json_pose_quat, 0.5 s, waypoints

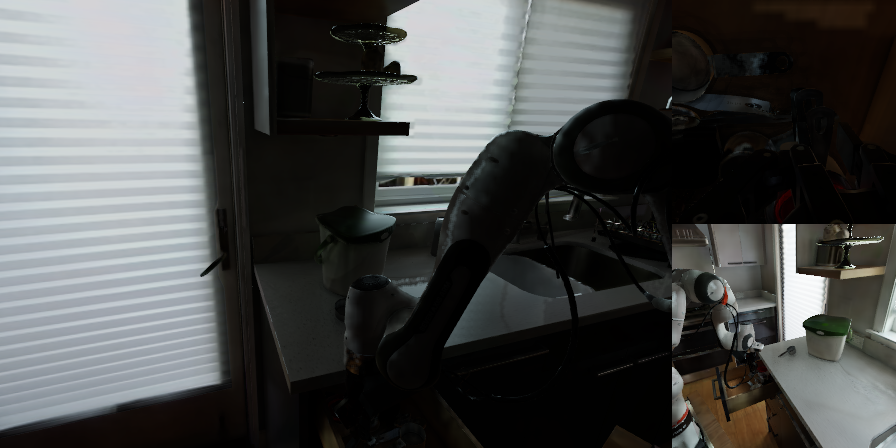R 465 208 -92, 0 0 -100, 8 100 0, 27. Camera 45 605 541, 76 -57 -30, -59 -80 3
{"arm": {"position": [0.465, 0.208, -0.092], "rotation": [0.001, -0.041, -0.999, -0.001], "gripper": 0.027}}

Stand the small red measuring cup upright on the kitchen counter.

{"arm": {"position": [0.465, 0.208, -0.087], "gripper": 0.000}}
